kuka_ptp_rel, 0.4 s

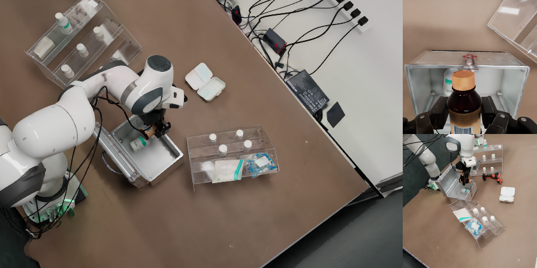R joints -113 18 111 -135 -23 112 5, 408 -59 192, -26 -8 -96, 14 -99 5, 42. Camera 299 -515 1493, 18 25 -95, 82 -58 0

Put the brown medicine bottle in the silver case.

PTP_REL {A1 -5.66, A2 3.74, A3 -0.85, A4 -6.46, A5 -5.32, A6 2.14, A7 -4.29}
GRIP(2.3)
